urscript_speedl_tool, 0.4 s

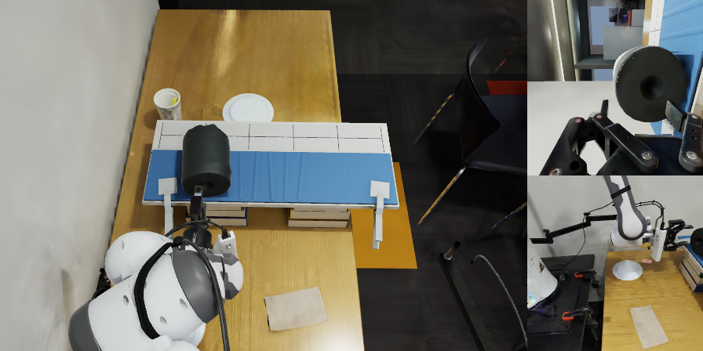R -167 1107 680, 1 1 100, 0 100 -1, 79. Camera 1369, 0 83 56, 100 0 0

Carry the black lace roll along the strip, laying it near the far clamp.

speedl(in_tool([0.001, -0.001, 0.000, 0.00, 0.00, 0.00]), a=5)
rq_move(25)
